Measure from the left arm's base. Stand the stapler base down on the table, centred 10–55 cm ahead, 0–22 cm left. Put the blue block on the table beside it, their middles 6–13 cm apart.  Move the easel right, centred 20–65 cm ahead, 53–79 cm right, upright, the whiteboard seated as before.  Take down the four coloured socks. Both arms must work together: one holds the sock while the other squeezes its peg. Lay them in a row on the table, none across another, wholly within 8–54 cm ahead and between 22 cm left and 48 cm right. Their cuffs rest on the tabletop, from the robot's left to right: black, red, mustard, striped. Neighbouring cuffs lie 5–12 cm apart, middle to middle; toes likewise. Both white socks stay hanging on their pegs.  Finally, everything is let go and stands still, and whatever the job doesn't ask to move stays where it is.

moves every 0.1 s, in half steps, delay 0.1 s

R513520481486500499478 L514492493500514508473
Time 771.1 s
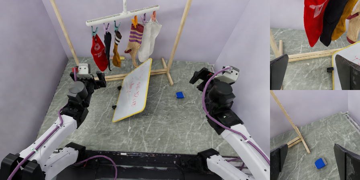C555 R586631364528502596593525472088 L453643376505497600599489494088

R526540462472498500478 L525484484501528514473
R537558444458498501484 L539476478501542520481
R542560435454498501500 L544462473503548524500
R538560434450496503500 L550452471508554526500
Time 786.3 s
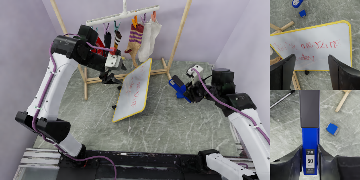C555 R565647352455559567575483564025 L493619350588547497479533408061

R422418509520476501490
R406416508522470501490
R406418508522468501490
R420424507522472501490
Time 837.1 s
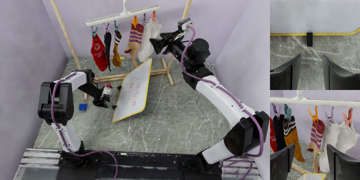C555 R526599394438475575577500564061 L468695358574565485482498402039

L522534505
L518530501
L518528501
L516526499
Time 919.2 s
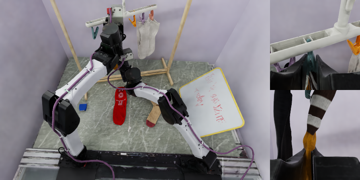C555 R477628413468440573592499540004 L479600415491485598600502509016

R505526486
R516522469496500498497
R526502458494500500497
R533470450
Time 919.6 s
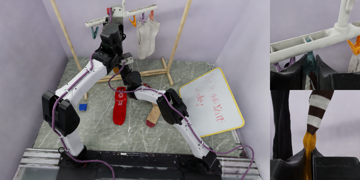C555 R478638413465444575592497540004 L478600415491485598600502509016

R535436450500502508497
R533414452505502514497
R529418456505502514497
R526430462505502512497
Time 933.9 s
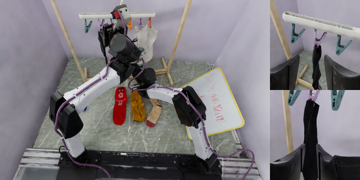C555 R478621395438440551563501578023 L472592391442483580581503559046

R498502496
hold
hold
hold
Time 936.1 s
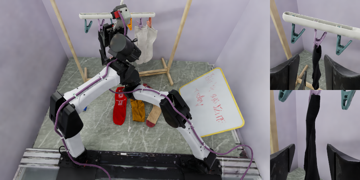C555 R467622400454438564581499558062 L472592391442483580581503559046

R492506535496506496500
R492504533496506498500
R492504531496506498500
R494504528496504498500
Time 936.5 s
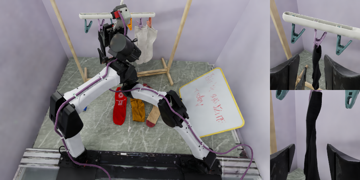C555 R464622403454438564582499558062 L472592391442483580581503559046

R499504524496506498500
R501504520496504498500
R503502516496504498500
R505500516
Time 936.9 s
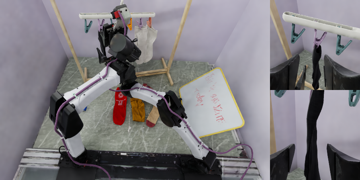C555 R463623404454439565582499558062 L472592391442483580581503559046

R505498516
R507498516
R507498514
R507502512
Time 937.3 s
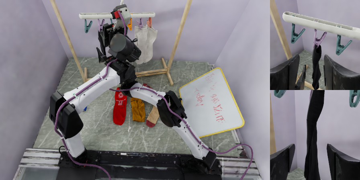C555 R463622405454439565582499557062 L472592391442483580581503559046

R507504512
R507506510
R504502506
R504498502
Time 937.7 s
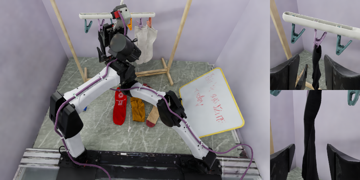C555 R463623406454441566583499556062 L472592391442483580581503559046

R502496498
R500496496
R500496496
R500496496
R498496496
R498496496
R500496496
R500496496
R500498496
R500498496502500500460 L496498496500512500500
R500498498502500500460 L492496494500524500500
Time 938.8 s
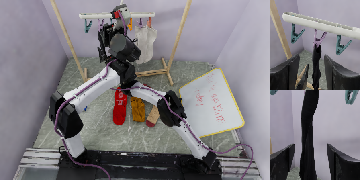C555 R464623406455441567583500556057 L472592391442484580581503559046

R500498498502500500460 L485494491500534500500
R500498496502500500476 L485484489502538498500
R500498496500500502481 L488488495502532496500
R500498498500500502493 L492500502498532500500
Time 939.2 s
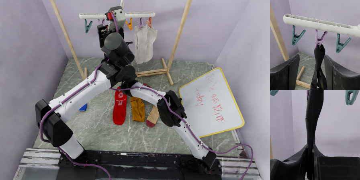C555 R464623406455441567583499556007 L469590388454483587588501547046

R498498498500500500495 L500514508494534502500
R498500498500500500495 L503520510494530504500
R498500498500500500495 L500512506496522502500
L502504504498514500500
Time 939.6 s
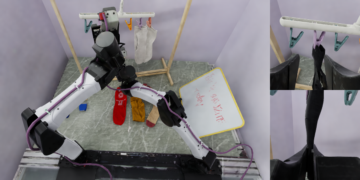C555 R464623406455440566583499556006 L468590388465483592593502536046

L502504504498508498500
L498504504
L494502502
L492498500
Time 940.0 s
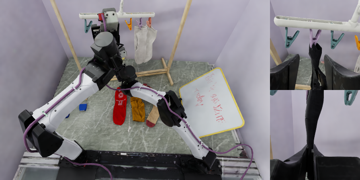C555 R464623406455440566583499556006 L469591389471484594595503530046

L494496498
L494494498
L496492496
L496494496
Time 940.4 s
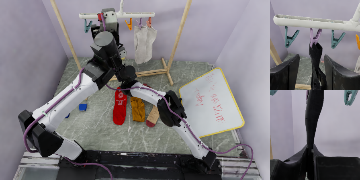C555 R464623406455440566583499556006 L469592389471485595595503530046

L498494498
L498496498
hold
hold
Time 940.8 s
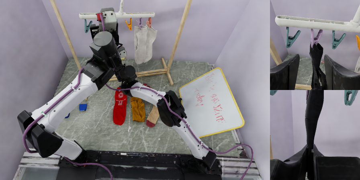C555 R464623406455440566583499556006 L468591389471485594595502530046

L496500530502494500500
L491504557502492500500
L492506569502490500500
L499516576500492502500
L508520570
L508512560
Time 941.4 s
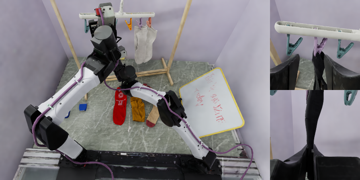C555 R464623406455440566583499556006 L465591396465485592593502536046

L505506550
L505506542
L506510540
L508512538
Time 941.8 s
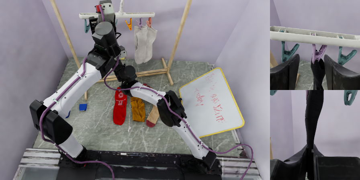C555 R464623406455440566583499556006 L464591402464484592593502536046

L508514538
L508514538
L508514538
L508516534
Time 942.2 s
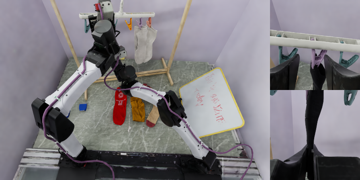C555 R464623406455440566583499556006 L463591405464483592593501536046

L512518527
L513518521
L513516519
L513516519
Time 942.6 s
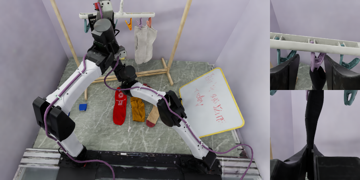C555 R464623406455440566583499556006 L462591406465483592593501536046

L513516519
L511516517
L507512512
L502504504
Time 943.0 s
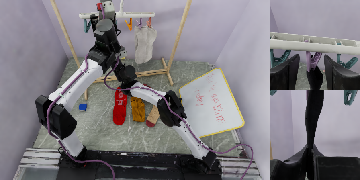C555 R464623406455440566583499556006 L464593408466484593594502535046

L498496498
L496494496
L496494496
L498494496
L498494496
L498494496
L498494496
L498494496
L498494496
R500502500 L496496496500498500460
R502502502 L494496494500498500460
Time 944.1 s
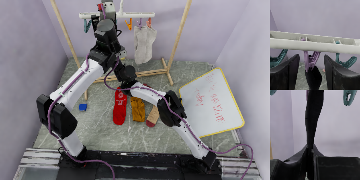C555 R464623406455440566583499556006 L464594409466484593594503535041

R502504502 L492496494500498500464
R502504502 L492498494500498500480
R502504500 L492498494500498500480
R500504498 L492498494500498500480
